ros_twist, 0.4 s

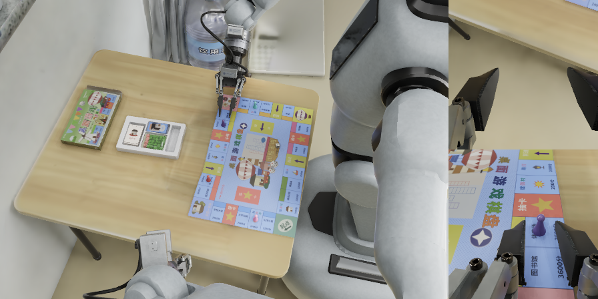R 365 -112 35, -2 87 -49, 100 2 0, 27. L 391 370 143, 17 -47 -87, -94 -34 0, 62. Camera 198 638 1101, 11 -50 -86, -98 -21 -1

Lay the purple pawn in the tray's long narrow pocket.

right_twist: {linear: {x: 0.001, y: 0.020, z: -0.017}, angular: {x: 0.00, y: 0.00, z: 0.00}}
right_gripper: {position: 0.027}
left_twist: {linear: {x: 0.000, y: 0.000, z: 0.000}, angular: {x: 0.00, y: 0.00, z: 0.00}}
left_gripper: {position: 0.061}
